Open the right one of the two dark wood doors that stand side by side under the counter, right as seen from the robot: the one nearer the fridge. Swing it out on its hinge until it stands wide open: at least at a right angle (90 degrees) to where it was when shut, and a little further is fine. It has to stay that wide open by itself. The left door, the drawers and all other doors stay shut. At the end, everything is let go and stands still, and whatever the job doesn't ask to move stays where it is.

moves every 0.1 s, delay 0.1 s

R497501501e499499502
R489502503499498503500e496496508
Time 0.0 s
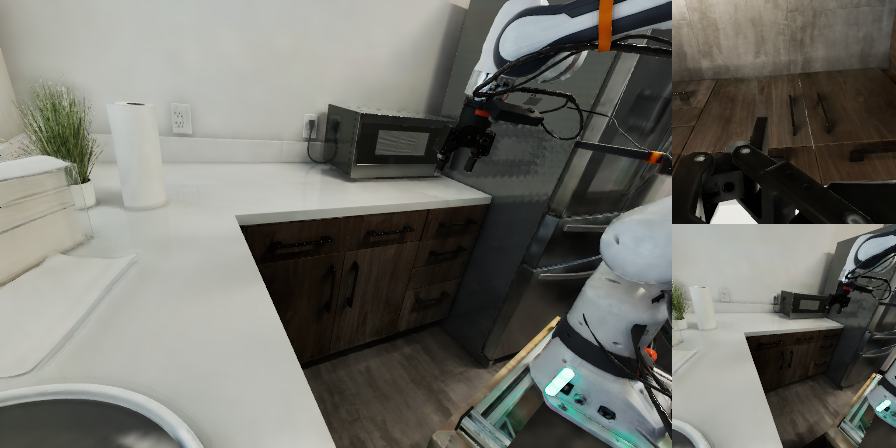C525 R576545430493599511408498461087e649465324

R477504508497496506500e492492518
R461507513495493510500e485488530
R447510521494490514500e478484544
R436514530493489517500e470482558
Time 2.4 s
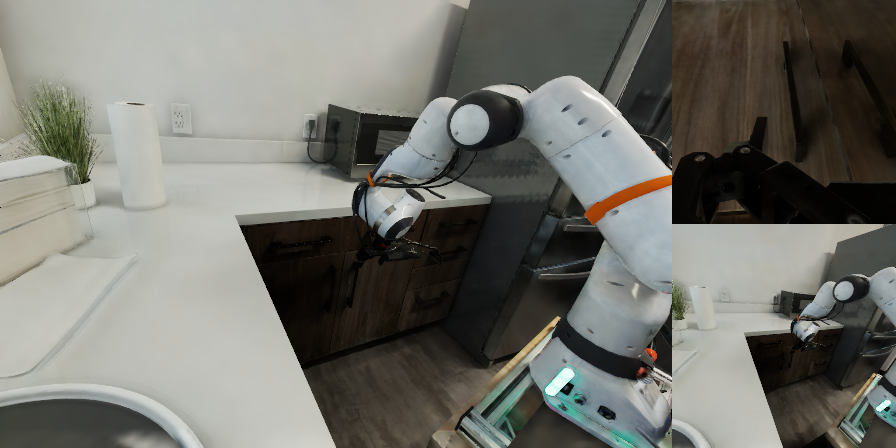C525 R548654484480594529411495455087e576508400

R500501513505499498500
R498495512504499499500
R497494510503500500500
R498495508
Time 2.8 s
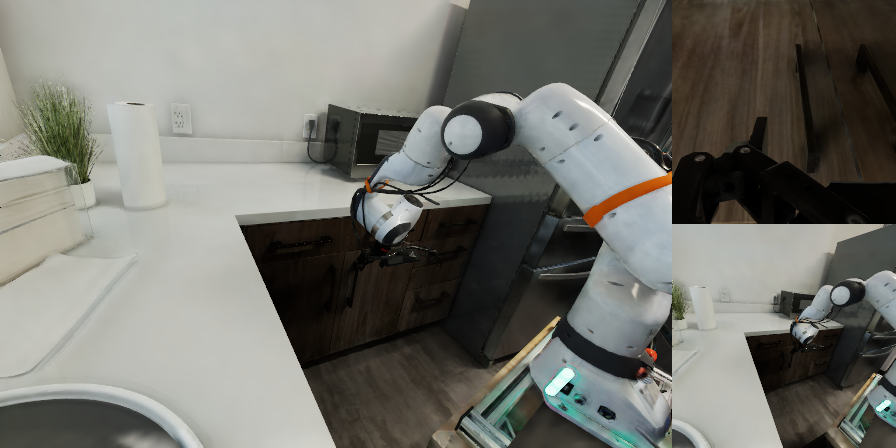C525 R549657486483594531411498455087e574511401

R499496507
R499497506
R500498504
R500500502
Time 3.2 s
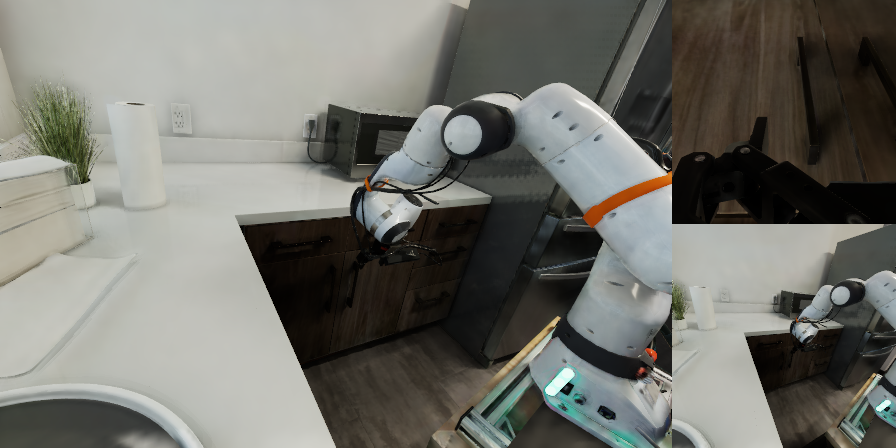C525 R549655487483593532411499455087e574511401

hold
hold
hold
hold
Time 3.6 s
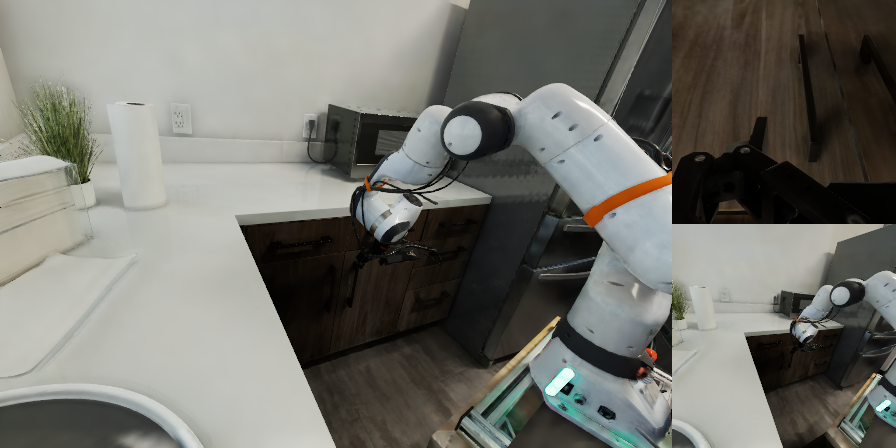C525 R549655488483593533411499455087e574512401

hold
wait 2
R494508511502500501500
R489518521504500501500
R488521524504500501500
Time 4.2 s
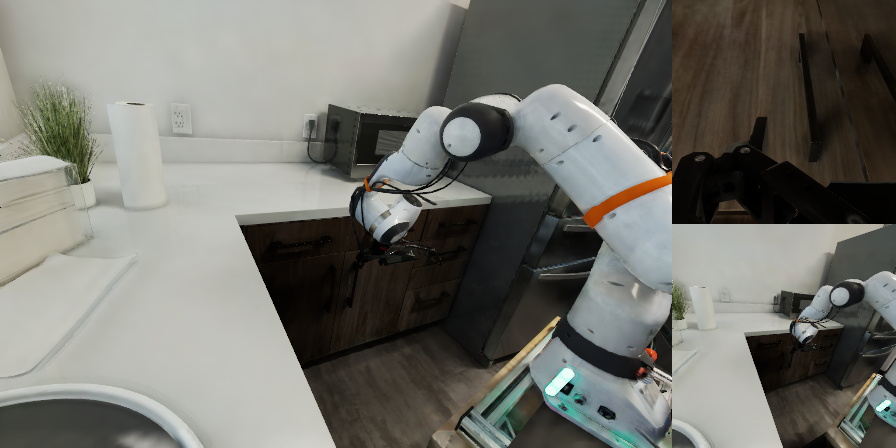C525 R548656489482592534411500455087e573513401

R487528530505500502500
R487531534505500503500
R488527533505500503500
R489525533505500502490
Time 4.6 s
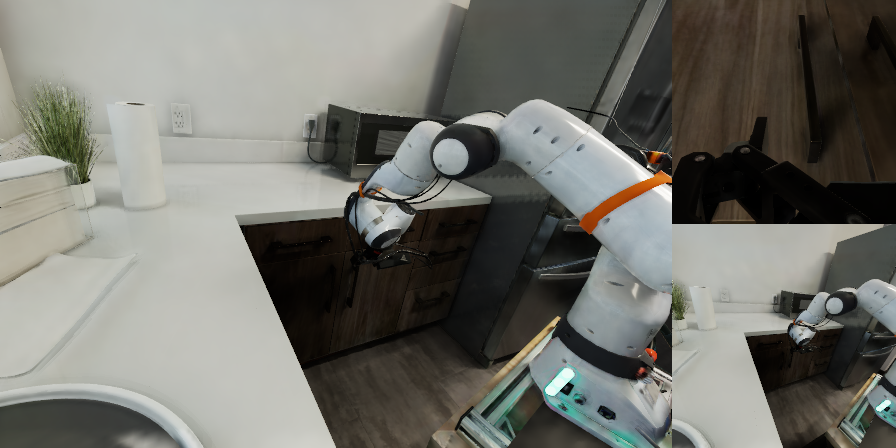C525 R544662495481591537411500454087e572522403

R489523532505501502490
R490519527503501502487
R492516523502501502494
R495511517501501502489
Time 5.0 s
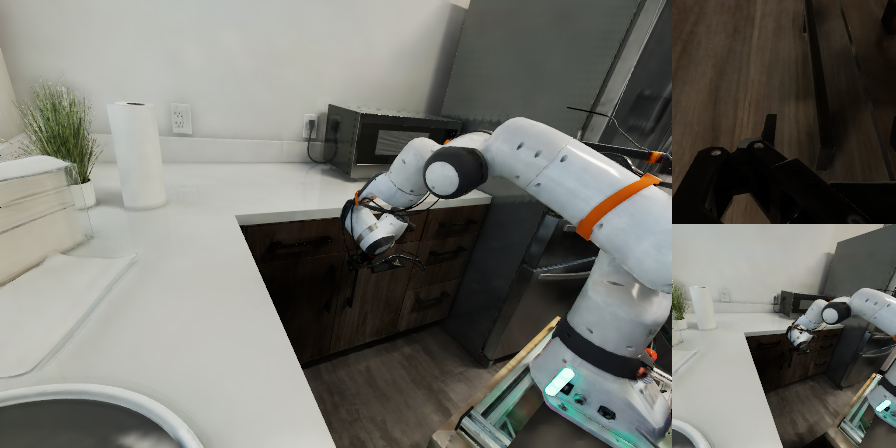C525 R541669502480589541411501453074e571532405

R497507514500502501494
R498504510500502501460
R499502507499502501460
R500501505499502501460
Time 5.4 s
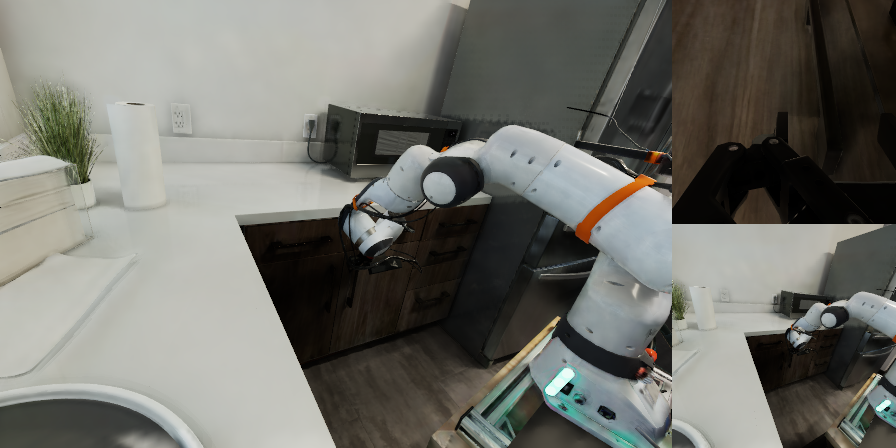C525 R540671505479588542411501454057e571536406

R501501504499501501460
R501501504499501501460
R501501503499501501466
R501501502499501501475
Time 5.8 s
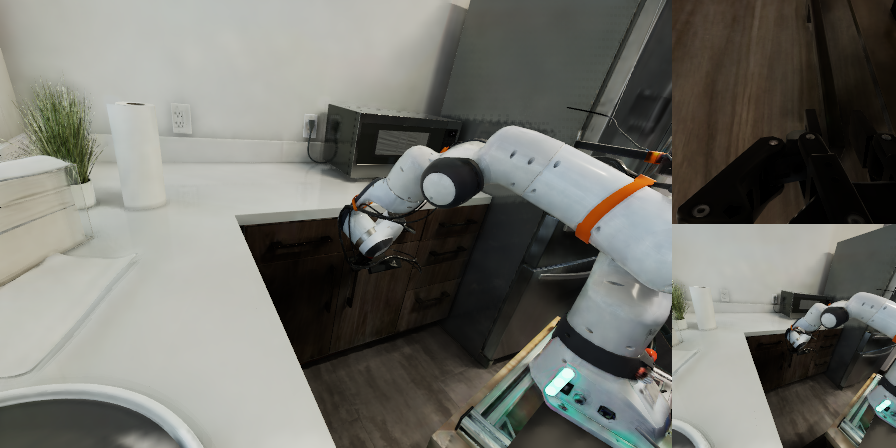C525 R540671505479588542411501454021e572537406

R499501500499501501484
R500501500500501501490
R500501500500500501490
R500501500500500501490
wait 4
R503501496499499501490
R505501492499497501490
R510501484498494500490
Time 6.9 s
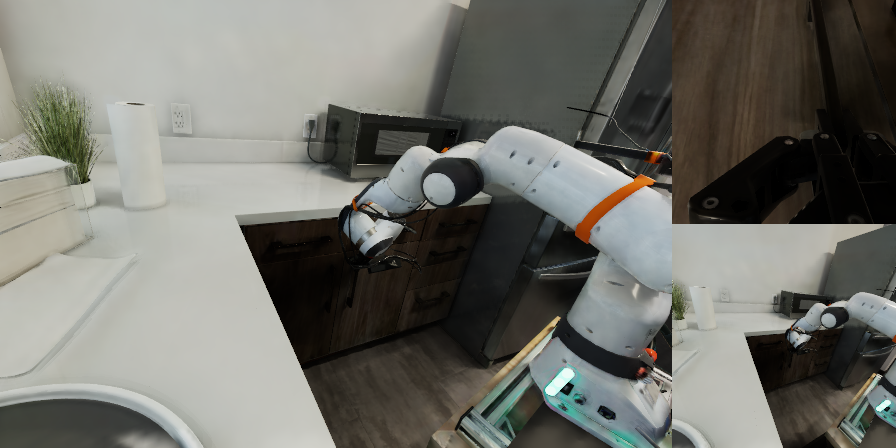C525 R540671506479588542411501454011e572537406

R515501476496491499490
R523501467493487497490
R530501458491484496490
R538501451489482494490
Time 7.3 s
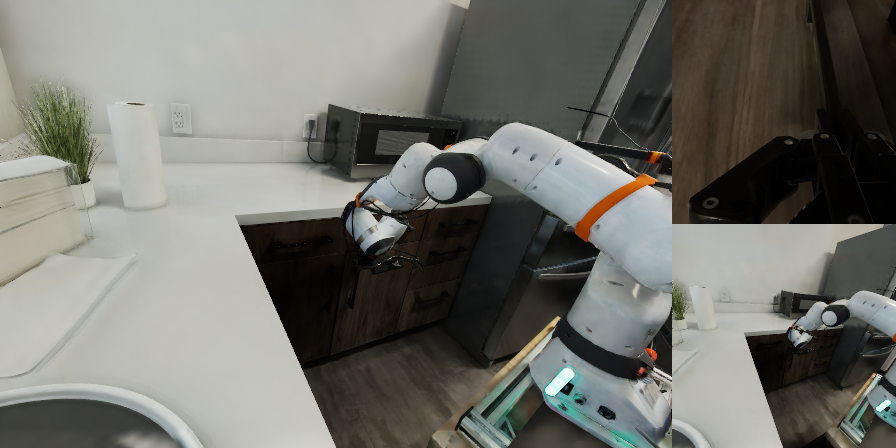C525 R541671503478589539414501449011e573534407

R544501447488481493490
R541501452489484494490
R545501452490483493490
R549500452490482492490
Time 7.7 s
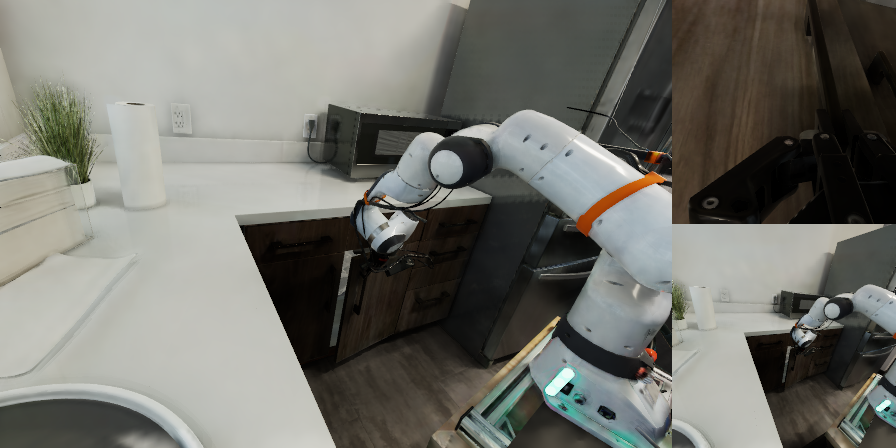C525 R548671494477593529423501436011e575526407

R544500458491484493490
R548500459491484493490
R551500459492483493490
R548499463493484494490
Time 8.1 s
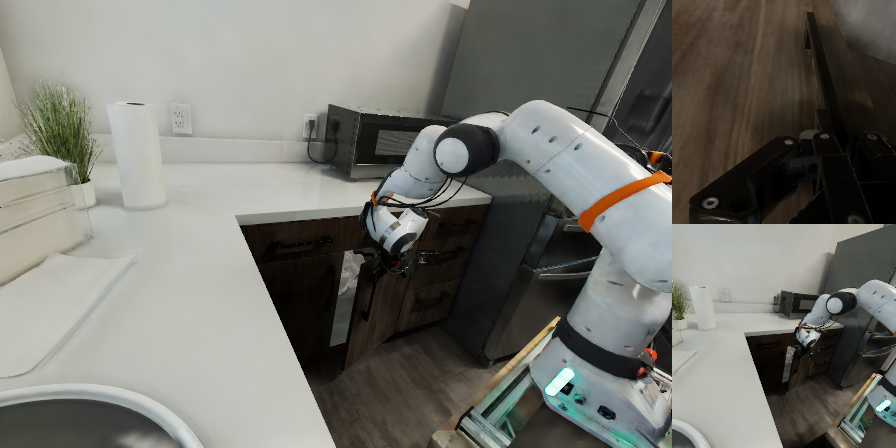C525 R557671486480596520433501426011e576520407

R552499464495483496490
R555499466496482498490
R553499468497483499490
R555499471498483500490
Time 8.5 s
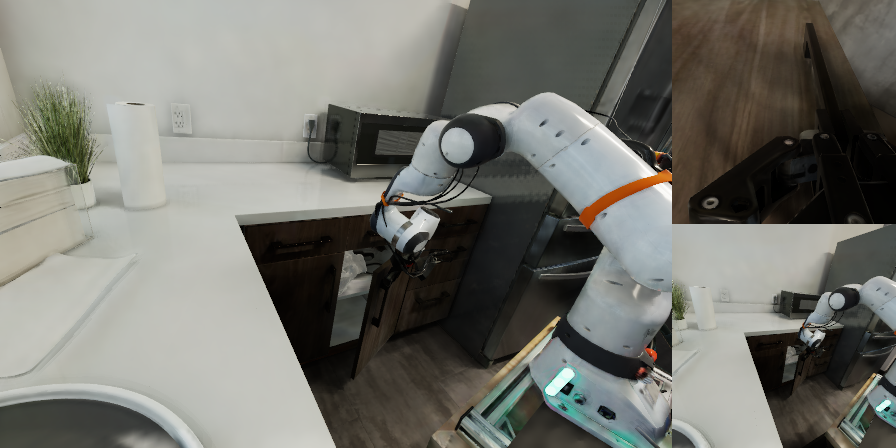C525 R568671478481597513446501416011e579516408

R556499473499483500490
R553499477499484501490
R554498480499484501490
R555498482500484501490
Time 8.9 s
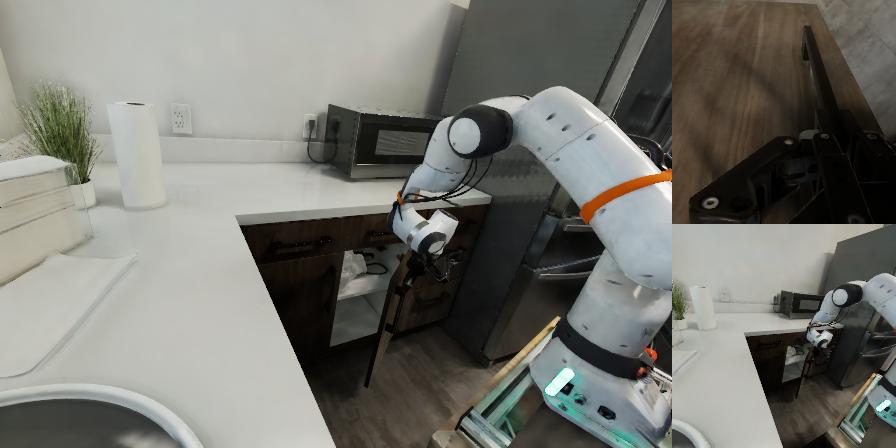C525 R582671472480598508462500408011e584512411

R551498485500485501490
R552498487501485501490
R552498490501484501490
R548498492500485501490
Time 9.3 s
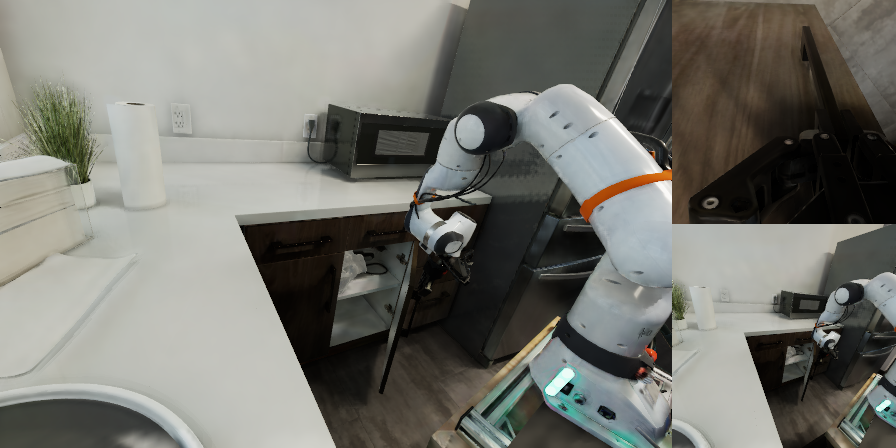C525 R596671469479598505477500403011e589510414

R549498494500484501490
R549498496500483502490
R545498498500484502490
R546498500500483502490
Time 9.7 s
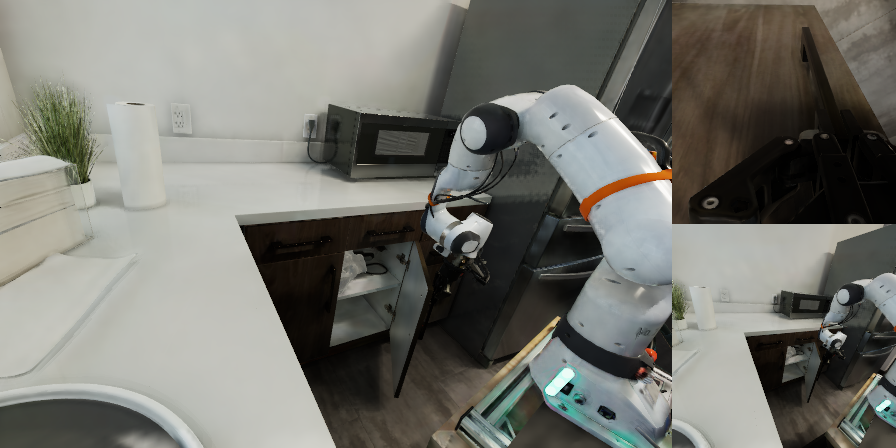C525 R610671468479598501493499400011e595510417

R546498502500483502490
R541498503500484502490
R541498505500483503490
R541498507500483503490
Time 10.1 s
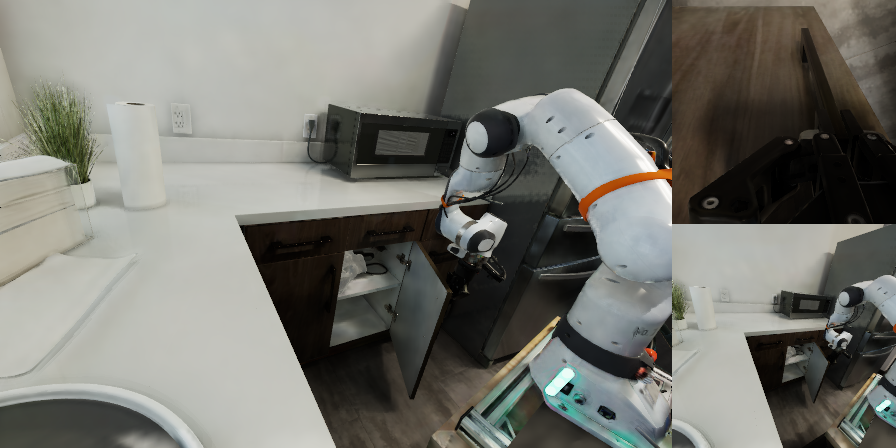C525 R624671470480598497509499400011e600511421

R537498507500484503490
R538498510500483503490e542499513
R539498512500482503490e559494514
R536498512500483504490
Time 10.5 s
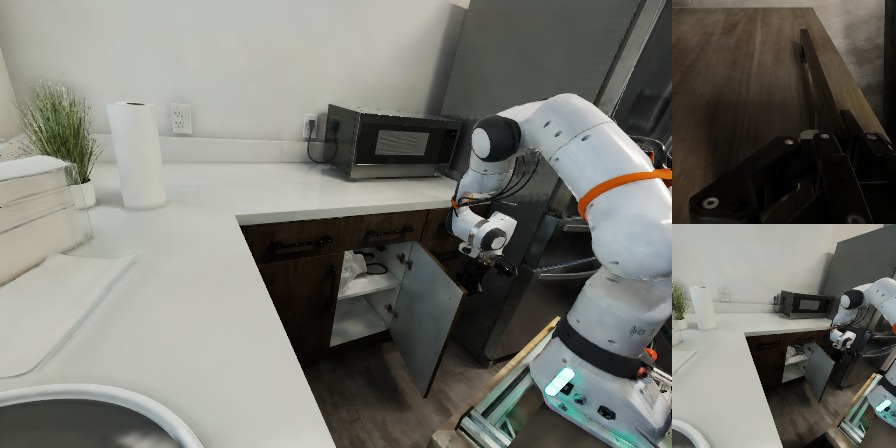C525 R637671473482598493525498403011e608513424

R536498515501484505490
R533498515501484504490e557498507
R530498514501485503490
R519498509501489503490
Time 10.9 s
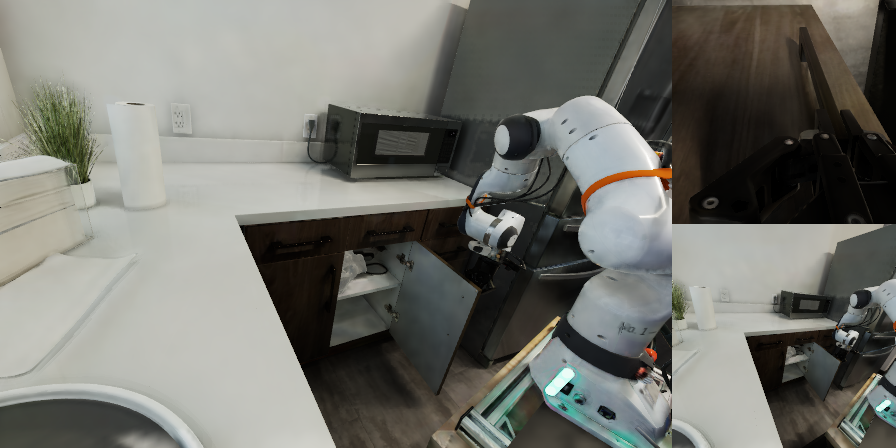C525 R650671479482598490541498409011e624513428

R516498507500490503490e530500500
R513498506500490503490e528500500
R512498506500491503490
R511498505500493503490
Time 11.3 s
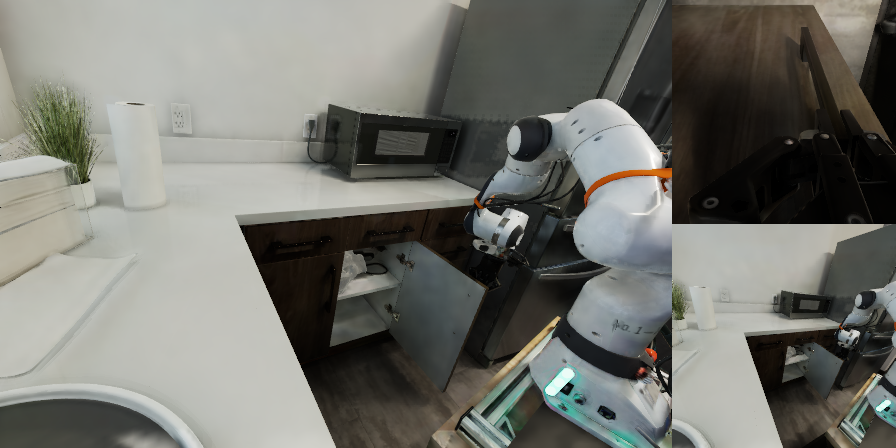C525 R656671484483598489550499413011e632515429

R508498503499494502490
R506498502499494503490e523499498
R505498501499494503490e527499497
R505498501499495503490
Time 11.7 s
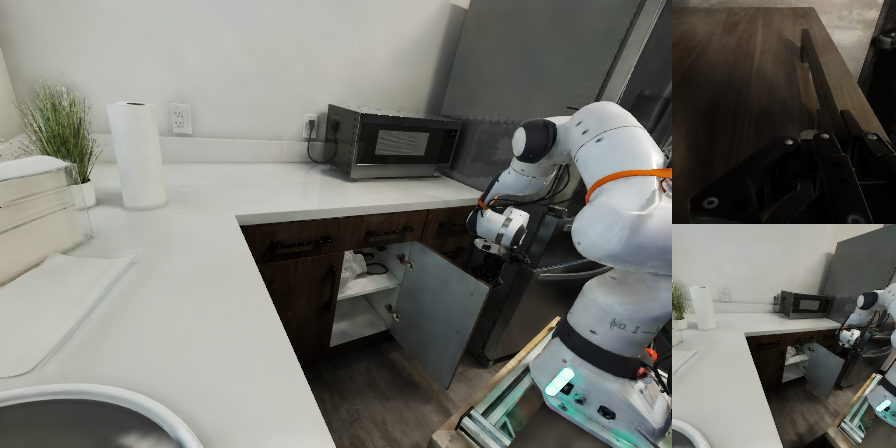C525 R659671487484598488555499416011e637516429

R504498501499496503490
R503498500499497503490
R501498498498498502490e517498497
R499498496498498503490e516498497
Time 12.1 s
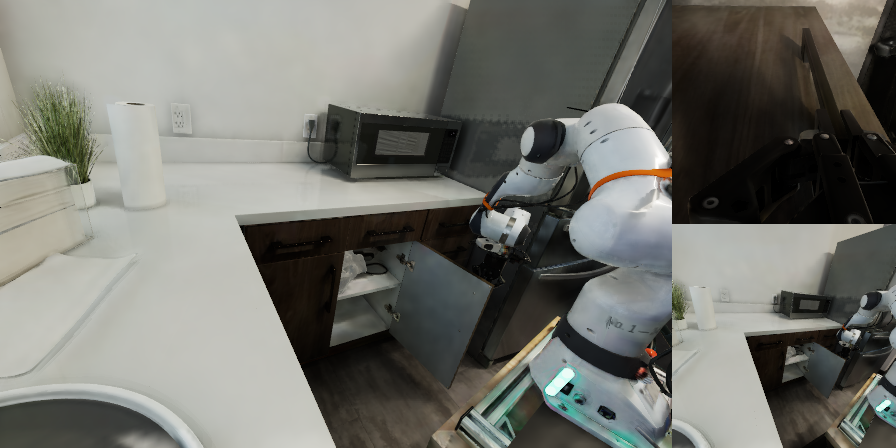C525 R662671488484598488558500418011e642516429

R498498495498499503490
R497498494499500503490
R496498493
R496498493
